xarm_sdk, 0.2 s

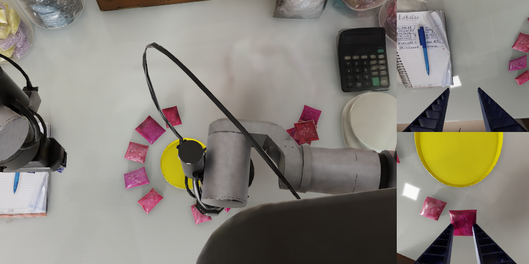R 243 -26 38, 0 1 -100, 61 -79 -1, 32. L 330 312 122, 0 0 -100, -11 -99 0, 51. Camera 132 44 919, 28 -4 -96, -13 -99 0
right.set_servo_cartesian([243.4, -26.2, 37.7, -179.3, -0.3, 37.7])
right.set_gripper_position(264)
left.set_servo_cartesian([330.4, 312.2, 122.1, -180.0, -0.2, -6.2])
left.set_gripper_position(416)

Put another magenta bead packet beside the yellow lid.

right.set_servo_cartesian([243.5, -25.9, 16.4, -179.7, 0.0, 39.1])
right.set_gripper_position(0)
left.set_gripper_position(418)
